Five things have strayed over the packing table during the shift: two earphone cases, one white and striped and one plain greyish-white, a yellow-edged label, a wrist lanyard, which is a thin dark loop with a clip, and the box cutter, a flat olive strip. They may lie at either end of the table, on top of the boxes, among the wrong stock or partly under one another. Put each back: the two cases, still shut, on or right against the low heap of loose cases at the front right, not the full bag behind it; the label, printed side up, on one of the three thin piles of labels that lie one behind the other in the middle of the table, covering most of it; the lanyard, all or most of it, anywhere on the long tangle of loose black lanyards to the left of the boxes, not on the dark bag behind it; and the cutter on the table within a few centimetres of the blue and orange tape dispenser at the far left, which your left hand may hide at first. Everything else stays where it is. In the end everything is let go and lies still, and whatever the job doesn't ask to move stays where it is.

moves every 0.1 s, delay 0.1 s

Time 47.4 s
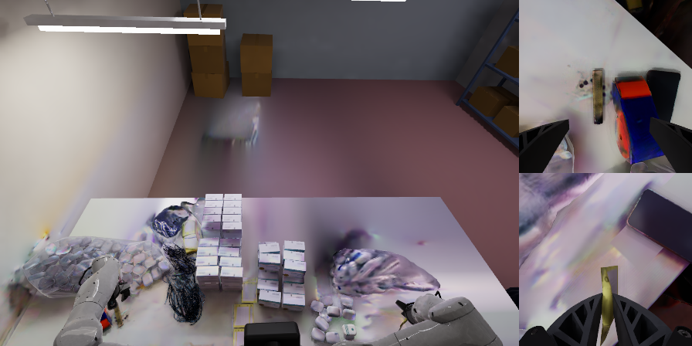C545 R661790323517596520575500434009e620659285 L347792333477596485420472446089e389692278

R447474510500477500500
R439486510499479500500
R433493511499479501500
R434493512500479500500
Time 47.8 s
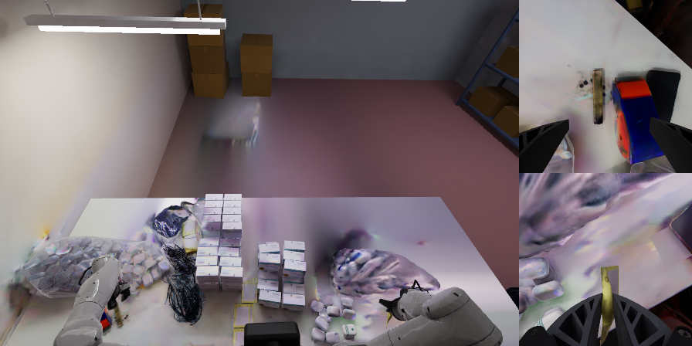C545 R638782327510597524592500461009e612648285 L347792333477596485420472446089e389692278

R434493512500479500500
R433493512499479501500
R434493513500479501500
R434493512500479500500
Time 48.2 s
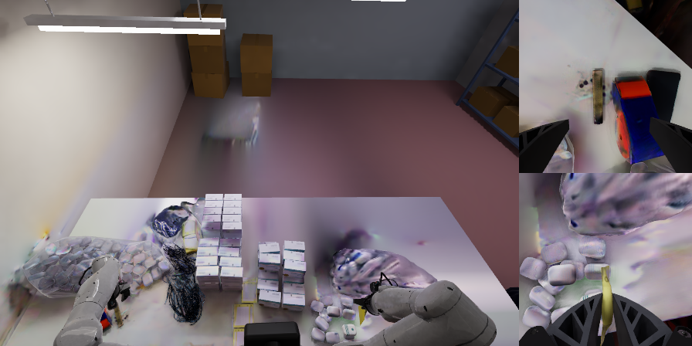C545 R611779331503596526599500490009e605643287 L347792333477596485420472446089e389692278

R434494511499479500500
R433494512499478500500
R434494512500478500500
R433493512500478501500
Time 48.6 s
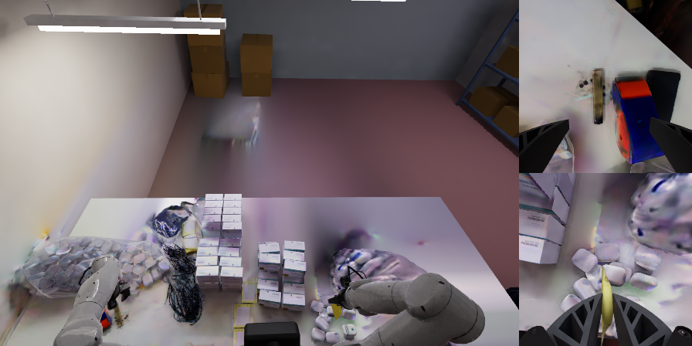C545 R584777335495597526598499520009e600641292 L347792333477596485420472446089e389692278

R433493511500478501500
R434494512500478500500
R434494512499479500500
R434493513500479500500e482506527
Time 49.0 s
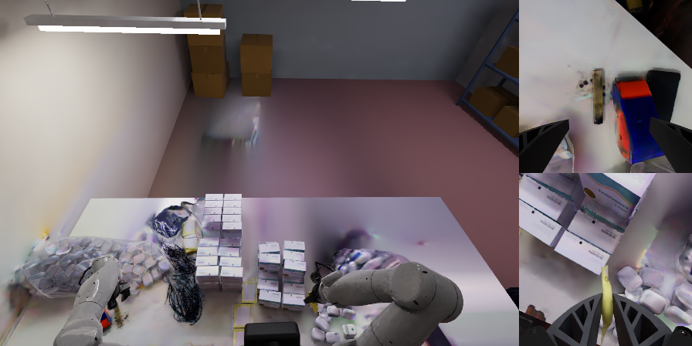C545 R557774338487597522588500548009e593642300 L347792333477596485420472446089e389692278

R435493514501478500500e479507527
R434493513500478500500
R434494513500479500500
R433494514501479500500
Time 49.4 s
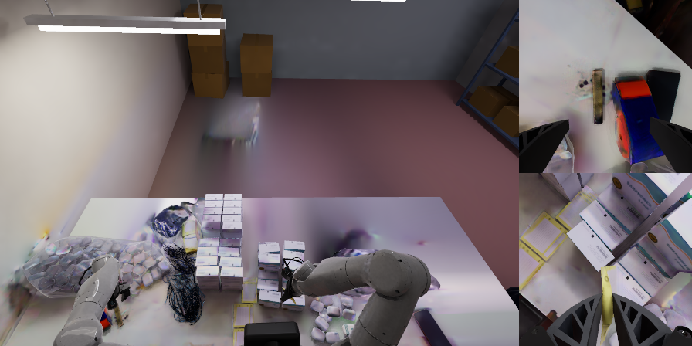C545 R530771343482597517569500572009e582644310 L347792333477596485420472446089e389692278

R434493513500479500500
R434493514500478500500e468513522
R434498515501477501500e468520524
R434504513500477501500
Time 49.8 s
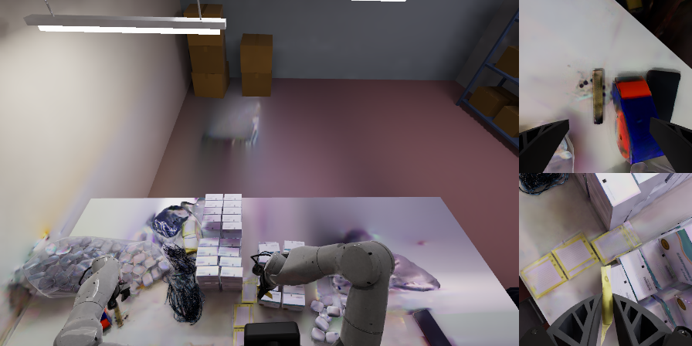C545 R504769347477597511543500590009e567649319 L347792333477596485420472446089e389692278

R449527510500476500500
R462547508500474500500
R481560501499478499500
R492561500500482500500e481548522
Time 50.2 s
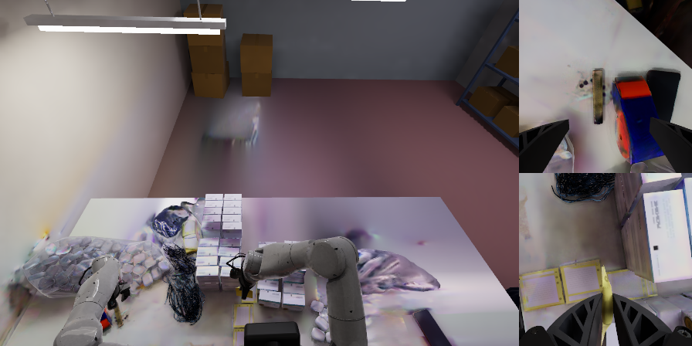C545 R488781349474597503512500599009e554661327 L347792333477596485420472446089e389692278

R499553491500489499500e490541516
R500544484499495499500
R499531473
R501523467
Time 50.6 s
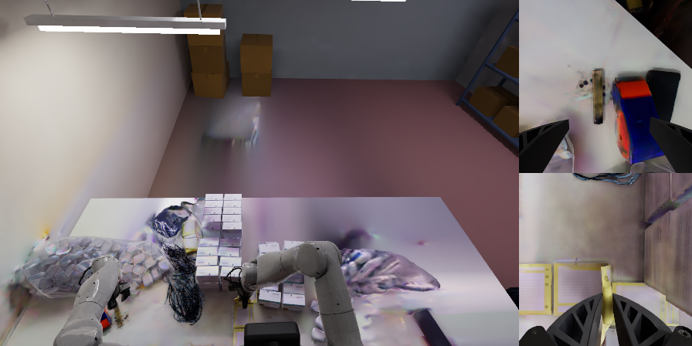C545 R486802343474597500497499600009e548676333 L347792333477596485420472446089e389692278

R501521463
R500523464
R500527467
R501531470e498530505
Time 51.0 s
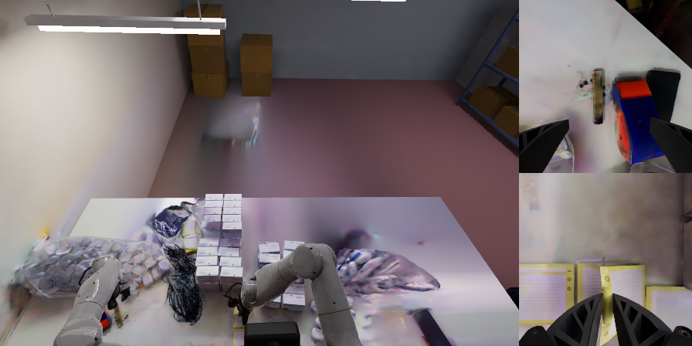C545 R486810331474597500497499600009e546682334 L347792333477596485420472446089e389692278

R502533479e500534504
R501532486
R502526496
R502521498
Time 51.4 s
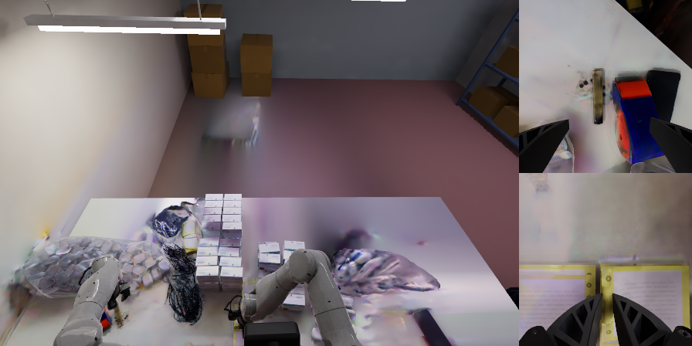C545 R487823323474597499497501600009e545693335 L347792333477596485420472446089e389692278

R501512501500500500514
R501505501500500500511e504507501
R501501501501500500506e505504501
hold
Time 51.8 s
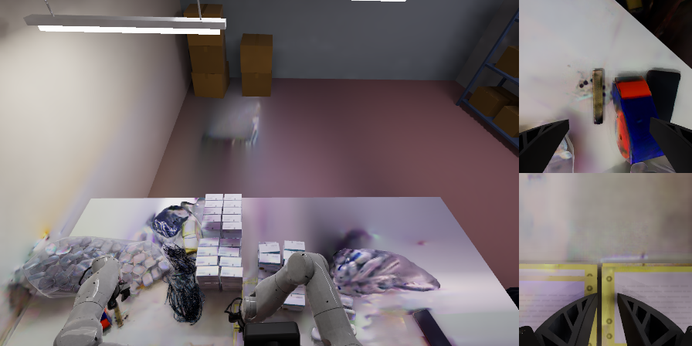C545 R487826324474597499497500600020e544697335 L347792333477596485420472446089e389692278

hold
hold
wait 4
R500487501
R500474501
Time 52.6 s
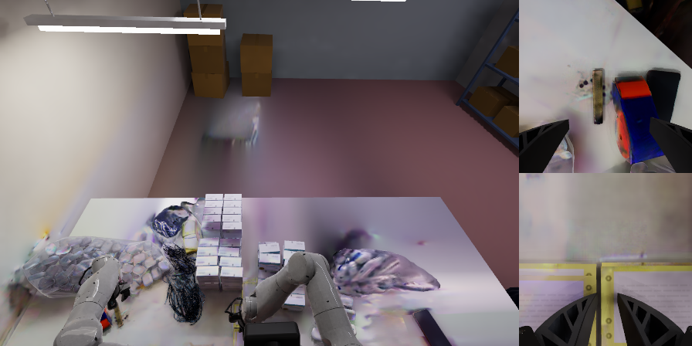C545 R487825323474597499497500600020e546696335 L347792333477596485420472446089e389692278

R502452501500500500540
R506437500500500500540
R507438501500500501540e530454495
R508447500500500501537e530463493
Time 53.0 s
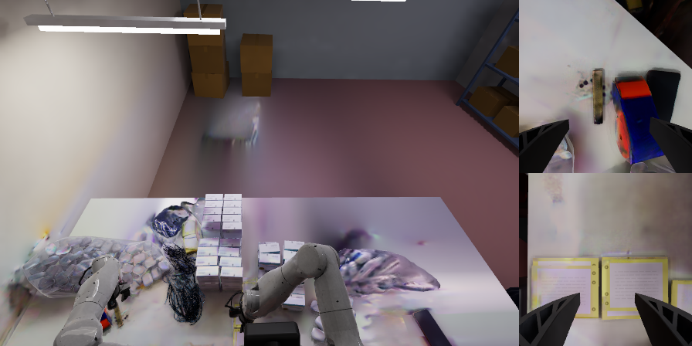C545 R490803324475597499497500600065e552680335 L347792333477596485420472446089e389692278

R506462499500500501525
R503473500500500501510
R502487499
R500495500
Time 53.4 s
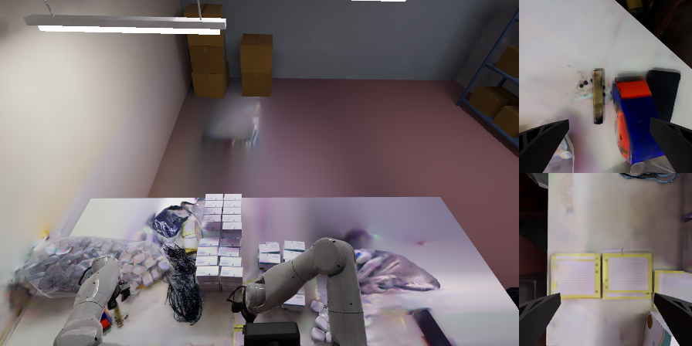C545 R491792324474597499497500600089e559671333 L347792333477596485420472446089e389692278

hold
hold
hold
hold
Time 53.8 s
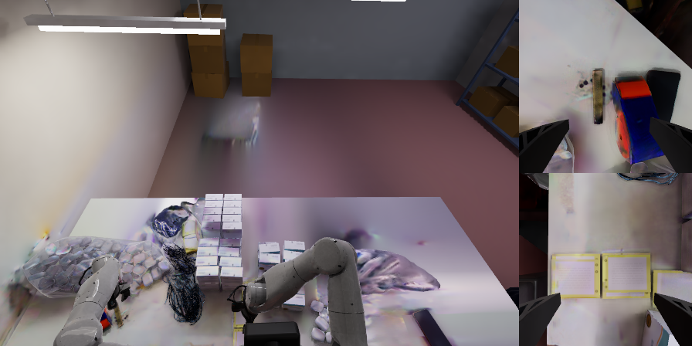C545 R491792324474597499497500600089e560671333 L347792333477596485420472446089e389692278

hold
hold
hold
hold
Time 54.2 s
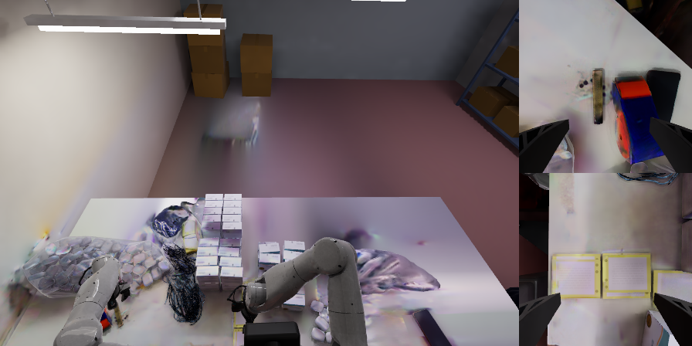C545 R491792324474597499497500600089e560671333 L347792333477596485420472446089e389692278

hold
hold
hold
hold
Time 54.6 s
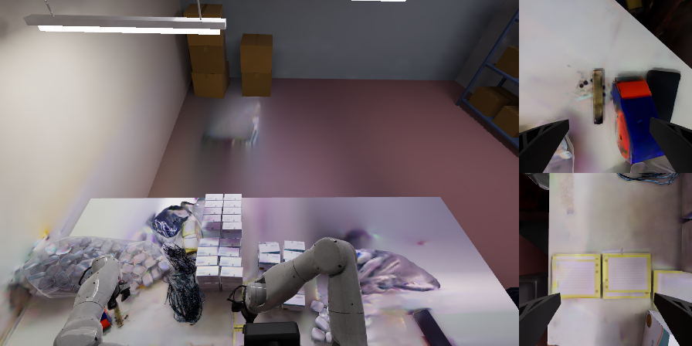C545 R491792324474597499497500600089e560671333 L347792333477596485420472446089e389692278

done
